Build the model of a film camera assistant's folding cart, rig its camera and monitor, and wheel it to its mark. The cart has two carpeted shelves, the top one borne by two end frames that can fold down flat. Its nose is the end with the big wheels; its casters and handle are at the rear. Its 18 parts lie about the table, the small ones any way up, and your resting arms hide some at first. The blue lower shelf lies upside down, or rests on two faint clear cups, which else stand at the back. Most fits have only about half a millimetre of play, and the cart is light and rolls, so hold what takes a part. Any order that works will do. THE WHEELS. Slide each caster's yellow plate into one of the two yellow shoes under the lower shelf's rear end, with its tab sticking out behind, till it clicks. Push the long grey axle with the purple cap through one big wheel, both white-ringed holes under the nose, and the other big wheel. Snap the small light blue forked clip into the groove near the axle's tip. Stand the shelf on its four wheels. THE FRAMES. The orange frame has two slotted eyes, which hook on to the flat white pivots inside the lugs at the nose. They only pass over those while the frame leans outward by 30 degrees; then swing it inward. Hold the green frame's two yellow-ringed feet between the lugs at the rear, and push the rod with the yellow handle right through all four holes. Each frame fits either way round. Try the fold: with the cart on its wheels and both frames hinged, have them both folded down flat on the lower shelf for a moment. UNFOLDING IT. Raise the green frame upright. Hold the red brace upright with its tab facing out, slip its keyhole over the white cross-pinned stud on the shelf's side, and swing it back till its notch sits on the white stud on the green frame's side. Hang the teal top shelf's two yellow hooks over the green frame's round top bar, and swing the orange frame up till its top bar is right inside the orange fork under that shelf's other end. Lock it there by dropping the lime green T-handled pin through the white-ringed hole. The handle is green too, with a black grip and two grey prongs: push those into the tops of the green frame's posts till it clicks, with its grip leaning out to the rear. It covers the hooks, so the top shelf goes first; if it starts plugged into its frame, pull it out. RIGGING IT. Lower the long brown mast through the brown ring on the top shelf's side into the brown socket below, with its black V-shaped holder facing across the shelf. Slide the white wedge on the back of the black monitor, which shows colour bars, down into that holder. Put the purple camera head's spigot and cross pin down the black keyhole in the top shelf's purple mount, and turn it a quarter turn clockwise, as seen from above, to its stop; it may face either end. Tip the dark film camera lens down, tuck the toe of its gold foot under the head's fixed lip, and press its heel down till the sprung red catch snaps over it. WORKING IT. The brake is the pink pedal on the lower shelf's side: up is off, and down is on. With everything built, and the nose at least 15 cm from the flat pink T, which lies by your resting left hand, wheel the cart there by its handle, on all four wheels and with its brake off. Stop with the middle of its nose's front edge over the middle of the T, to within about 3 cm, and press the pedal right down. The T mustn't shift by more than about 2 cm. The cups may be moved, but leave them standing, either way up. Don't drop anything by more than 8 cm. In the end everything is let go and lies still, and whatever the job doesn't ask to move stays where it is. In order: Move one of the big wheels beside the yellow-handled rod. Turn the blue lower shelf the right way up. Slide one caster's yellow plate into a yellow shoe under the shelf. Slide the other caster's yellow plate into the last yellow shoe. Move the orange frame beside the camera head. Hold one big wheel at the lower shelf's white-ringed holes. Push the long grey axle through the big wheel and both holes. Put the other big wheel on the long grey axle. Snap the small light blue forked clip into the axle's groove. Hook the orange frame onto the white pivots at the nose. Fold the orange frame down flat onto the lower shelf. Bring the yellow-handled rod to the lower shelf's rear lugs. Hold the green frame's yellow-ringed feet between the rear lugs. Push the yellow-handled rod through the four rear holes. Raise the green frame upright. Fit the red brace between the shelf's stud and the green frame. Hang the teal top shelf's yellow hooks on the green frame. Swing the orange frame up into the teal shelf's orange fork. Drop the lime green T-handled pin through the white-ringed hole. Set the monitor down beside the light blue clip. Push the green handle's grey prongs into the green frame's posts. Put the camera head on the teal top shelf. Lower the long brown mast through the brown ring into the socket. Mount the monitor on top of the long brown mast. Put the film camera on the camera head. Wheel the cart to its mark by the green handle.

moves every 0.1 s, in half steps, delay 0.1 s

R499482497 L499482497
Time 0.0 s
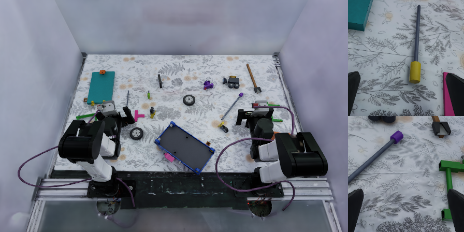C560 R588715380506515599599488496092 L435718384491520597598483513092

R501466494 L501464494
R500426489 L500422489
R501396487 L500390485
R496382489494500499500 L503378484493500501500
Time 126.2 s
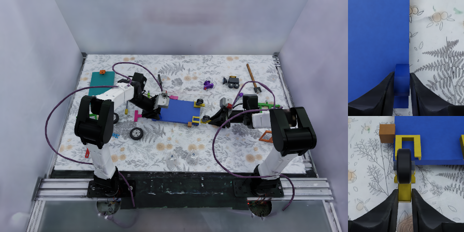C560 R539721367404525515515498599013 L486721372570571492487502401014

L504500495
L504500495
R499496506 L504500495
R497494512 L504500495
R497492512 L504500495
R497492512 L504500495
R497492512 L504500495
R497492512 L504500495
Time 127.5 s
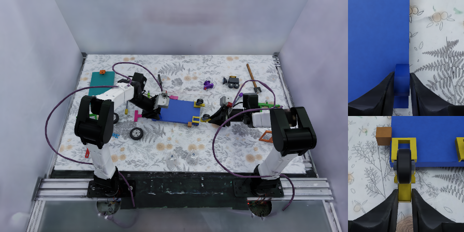C560 R539719369404525516515497599013 L486721372570571492487502401014

R502504501 L504500495
R500504500 L504500495
R500504500 L504500495
L504500495
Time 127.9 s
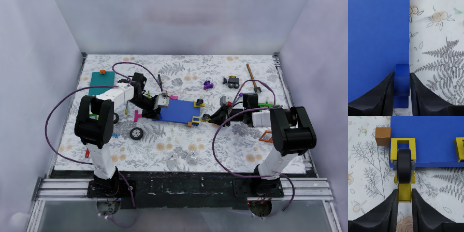C560 R539720368404525515515498599013 L486721372570571492487502401014

L504500495
L504500495
R500502500 L504500495
R498504499 L504500495
L504500495
L504500495
L504500495
L504500495
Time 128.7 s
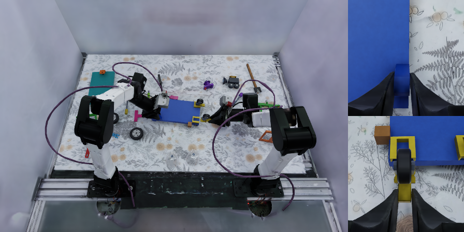C560 R539720369405526516516499599013 L486721372570571492487502401014

L504500495
L504500495
R497502497 L504500495
R498502495 L504500495
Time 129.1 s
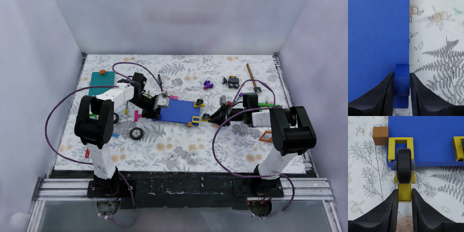C560 R539720369405525516516497599013 L486721372570571492487502401014

R498504495 L504500495
R499504493 L504500495
R501504494 L504500495
R500504496 L504500495
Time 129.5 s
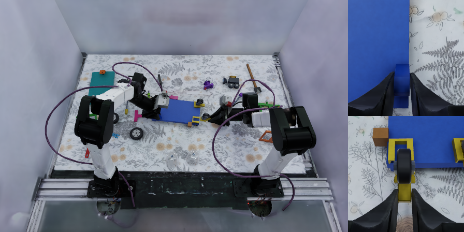C560 R538720369405525516516497599013 L486721372570571492487502401014

R500502496 L504500495
L504500495
L504500495
L504500495
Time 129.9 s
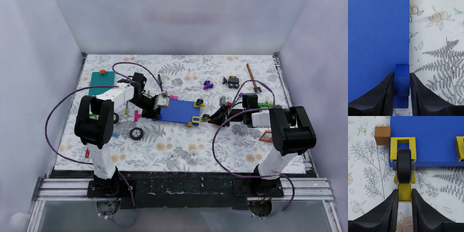C560 R538720368405525516516498599013 L486721372570571492487502401014

L504500495
L504500495
R497500501 L504500495
R494500499 L504500495
R488500502 L504500495
R488500502 L504500495
R487498505 L504500495
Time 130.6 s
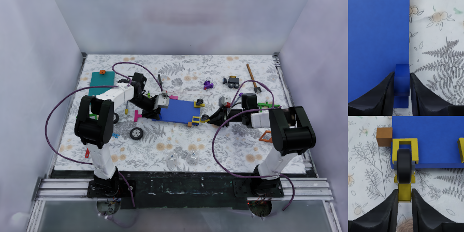C560 R537720368405526516516499599013 L486721372570571492487502401014

R487498505 L504500495
R487498505 L504500495
R487498505 L503500497
R487498505506496501490 L504500495
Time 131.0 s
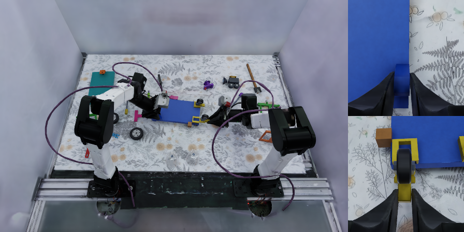C560 R537721368405526517517501598013 L486721372570571492487502401014

R487498505507496499490 L504500495
R487498505507496499490 L504500495
R487496505507496499490 L504500495
R487498505507496499490 L504500495
R487496505507496499490 L504500495
R487498505507496499490 L504500495
R487498505507496499490 L504500495
R487496505507496499490 L504500495
R487496505507496499490 L504500495
R487496505507496499490 L504500495
R493496506507496499490 L504500495
R498496504507496499490 L504500495
R498496504506496501490 L504500495
R506496502506496501490 L504500495
R510496502506496501490 L504500495
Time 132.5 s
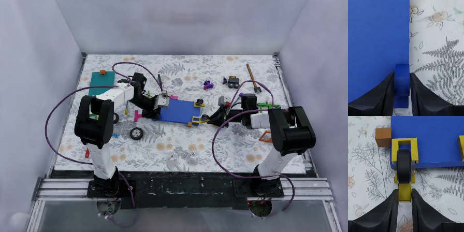C560 R537721368405526517517500598013 L486721372570571492487502401014

R510496502504496500490 L504500495
R508494501504496502490 L504500495
R506492502504496502490 L504500495
R506488507506496502490 L504500495
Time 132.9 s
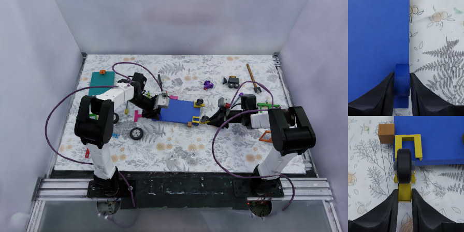C560 R537722367405527515516501599013 L486721372570571492487502401014

R505488509506496502490 L504500495
R504486511507498503490 L504500495
R502486510507498503490 L504500495
R501488507506498502490 L504500495
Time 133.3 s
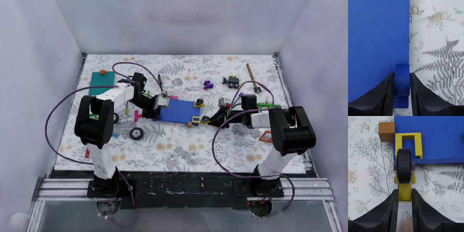C560 R538722367405527515516500599013 L486721372570571492487502401014

R499490506 L504500495
R500492504 L504500495
L504500495
L504500495
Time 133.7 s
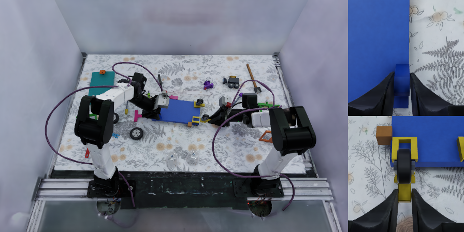C560 R538720368405526515515498599013 L486721372570571492487502401014

L504500495
L504500495
R500504500 L504500495
R500508500 L504500495
R499508502 L504500495
R500508500 L504500495
R500508500 L504500495
R499508502 L504500495
R500508500 L504500495
R500508500 L504500495
R500508500 L504500495
R500506500 L504500495
R500506500 L504500495
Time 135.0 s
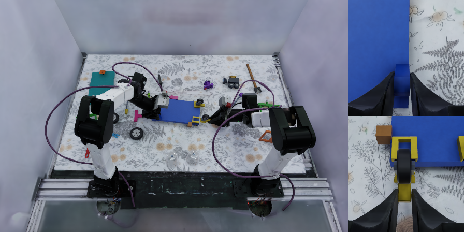C560 R538721368405526515515498599013 L486721372570571492487502401014

R501504498 L504500495
L504500495
L504500495
L504500495
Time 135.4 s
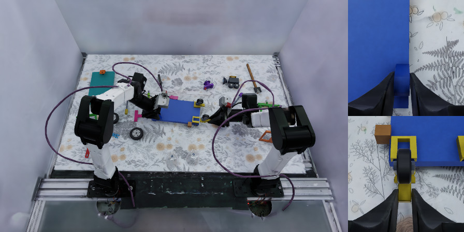C560 R538721368405526515515498599013 L486721372570571492487502401014

L504500495
L504500495
L504500495
L504500495
L504500495
L504500495
L504500495
L504500495
R496502500 L504500495
R493502501 L504500495
R490502502 L504500495
R489500506 L504500495
R485502504 L504500495
R483502504 L504500495
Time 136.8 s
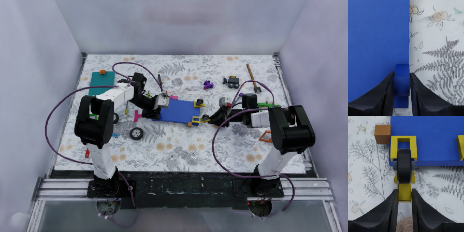C560 R538721369404525515515497599013 L486721372570571492487502401014

R484502502 L504500495
R489502504 L504500495
R492502503 L504500495
R492502503 L504500495
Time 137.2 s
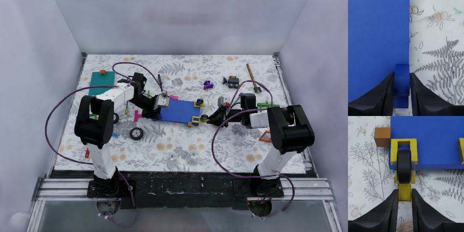C560 R537721369405525515515498599013 L486721372570571492487502401014

R493500501 L504500495
R493502501 L504500495
R493500501 L504500495
R496500500 L504500495
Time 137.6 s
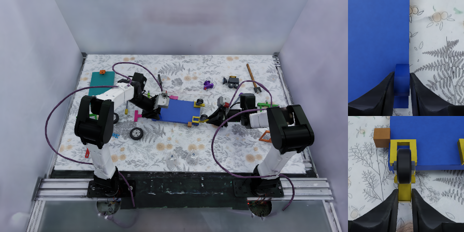C560 R536722369405526515515498599013 L486721372570571492487502401014

L504500495
L504500495
L504500495
L504500495
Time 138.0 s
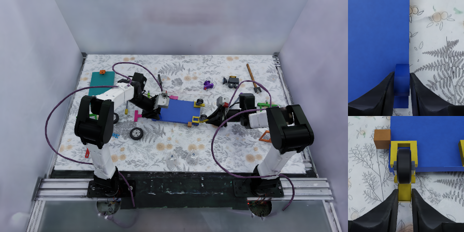C560 R536722369405526515515498599013 L486721372570571492487502401014

L503500497
R492500503 L504500495
R481500505 L504500495
R475500507 L503500497
R475500507 L504500495
R477500508 L504500495
R484500506 L504500495
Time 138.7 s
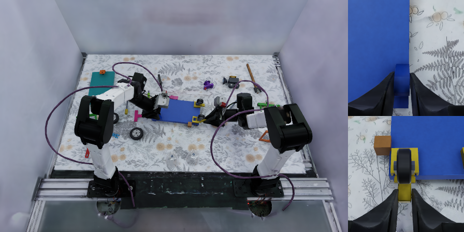C560 R532722369405526515515498599013 L486721372570571492487502401014

R484500506 L504500495
R484500506 L504500495
R482500507 L504500495
R484500506 L504500495
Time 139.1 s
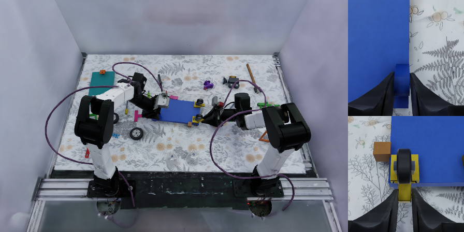C560 R530722369405526515515498599013 L486721372570571492487502401014

R489500506 L504500495
R491500507 L504500495
R491500507 L504500495
R491500507 L504500495
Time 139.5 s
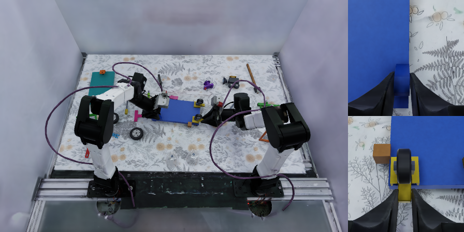C560 R530722369405526515515499599013 L486721372570571492487502401014

R491500507 L504500495
R491500507 L504500495
R491500507 L504500495
R491500507 L504500495
R491500507 L504500495
R491500507 L504500495
R491500507 L504500495
R491500507 L504500495
R491500507 L504500495
R495500502 L501500498
R500500500500500500490 L500500500500500500490
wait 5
R500500500500500500514
R498500499500500500509
R498500499500500500508
hold
hold
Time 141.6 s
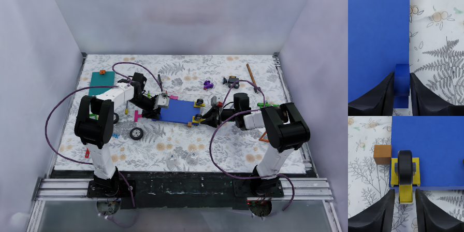C560 R530721369404525515515499599022 L486721372570571492487502401014

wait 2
R509494500
R516490498
R526482496
R534472493
R538462493
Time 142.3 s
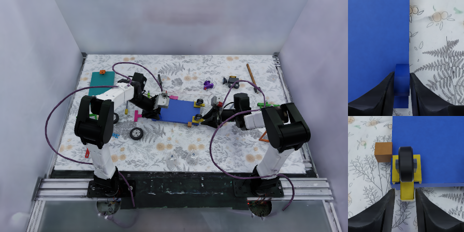C560 R532722369405527516517501599022 L486721372570571492487502401014

R536458492504496502500
R522466490503494503500
R511472494503492503500
R503474499505492504500
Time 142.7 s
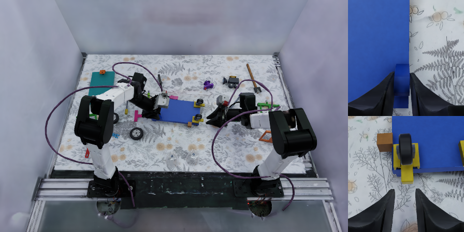C560 R536720367405528516518502598022 L486721372570571492487502401014

R503474503507494505500
R501472507508494506500
R500470509508494506500
R500472509509496504500
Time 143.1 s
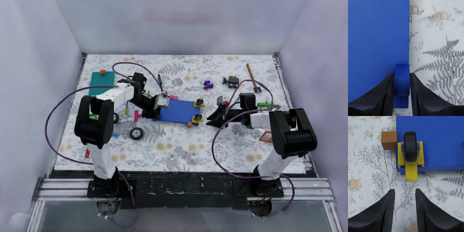C560 R536719367405527515516502599022 L486721372570571492487502401014

R500480504507498503500
R500490500
hold
R501506498
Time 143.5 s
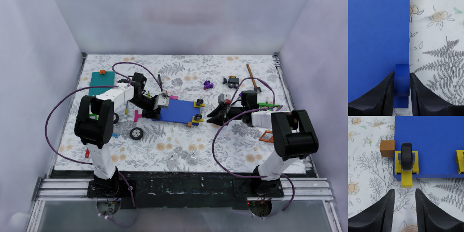C560 R536716368404525514515499599022 L486721372570571492487502401014

R501506498
R500506500
R500506500
R501506498
R501506498
R501506498
R501506498
R501506498
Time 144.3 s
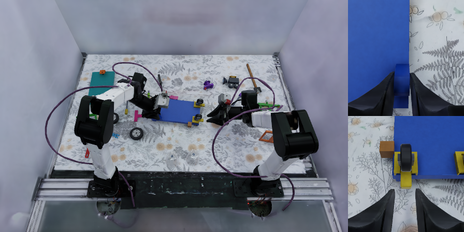C560 R536715368404525515515498599022 L486721372570571492487502401014

R502506496
R500488500496500498478
R497468503496500498478
R492424508496500498487
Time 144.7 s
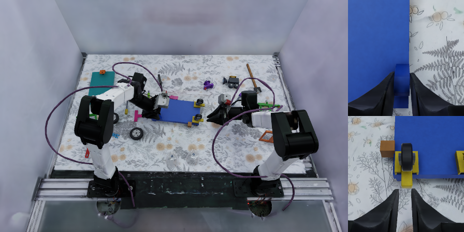C560 R536716367404525514515500599000 L486721372570571492487502401014

R486378518
R465356540503500488500
R448362549497502477500
R435414550486502466500
